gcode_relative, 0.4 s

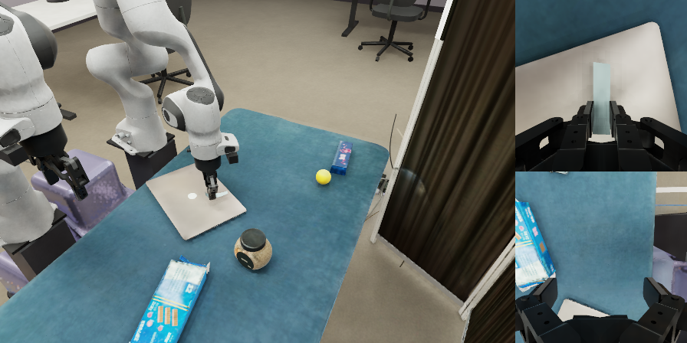R 333 -242 302, 0 1 -100, -100 0 0, 85. L 421 99 57, -1 0 -100, 74 -67 0, 16. Camera 937 -493 782, -39 66 -64, 86 51 0

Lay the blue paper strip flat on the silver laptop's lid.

T2 G91 G1 X-12.6 Y-28.7 Z-7.1 A-0.1 B-0.3 C-2.5 S6.1
